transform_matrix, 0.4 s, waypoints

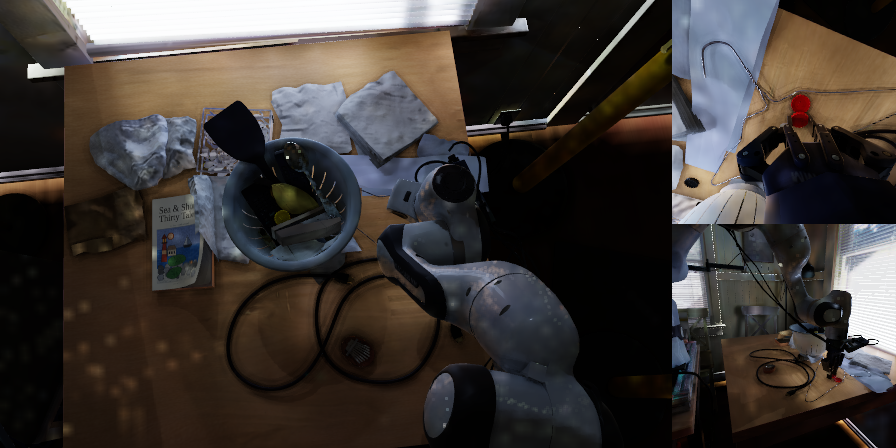R 600 -192 12, -1 1 -100, -97 -26 0, 31. Camera 343 34 1265, 24 -4 -97, -16 -99 0
matrix: 0.262 -0.965 -0.006 0.600 -0.965 -0.262 0.012 -0.192 -0.013 0.003 -1.000 0.012; gripper: 0.031

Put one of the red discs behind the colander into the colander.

matrix: 0.261 -0.965 -0.006 0.598 -0.965 -0.261 0.013 -0.192 -0.014 0.003 -1.000 0.014; gripper: 0.000
